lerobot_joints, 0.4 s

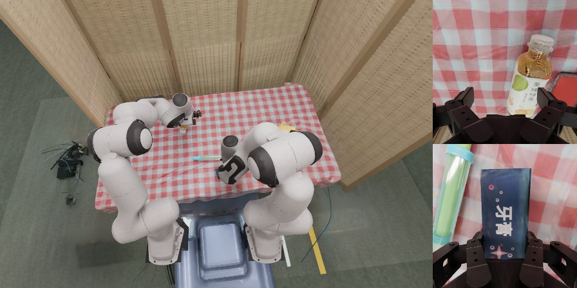R joints -9 7 31 -162 -17 166 65, 323 -90 32, -1 -1 -100, -95 -33 1, 45. L joints 23 28 -32 -121 49 160 84, 635 139 105, 35 -1 -94, -7 100 -3, 85. Camera -167 -38 1245, 48 1 -88, -1 -100 -2
{"right_j1.pos": -9.1, "right_j2.pos": 7.0, "right_j3.pos": 31.4, "right_j4.pos": -161.7, "right_j5.pos": -17.4, "right_j6.pos": 166.3, "right_j7.pos": 65.1, "right_grip.pos": 52, "left_j1.pos": 23.4, "left_j2.pos": 28.2, "left_j3.pos": -31.5, "left_j4.pos": -120.9, "left_j5.pos": 48.6, "left_j6.pos": 160.0, "left_j7.pos": 84.4, "left_grip.pos": 100}

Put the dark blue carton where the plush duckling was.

{"right_j1.pos": -8.0, "right_j2.pos": 8.5, "right_j3.pos": 29.6, "right_j4.pos": -161.6, "right_j5.pos": -19.9, "right_j6.pos": 168.2, "right_j7.pos": 67.0, "right_grip.pos": 5, "left_j1.pos": 30.1, "left_j2.pos": 28.2, "left_j3.pos": -34.7, "left_j4.pos": -122.7, "left_j5.pos": 46.5, "left_j6.pos": 161.3, "left_j7.pos": 96.0, "left_grip.pos": 100}
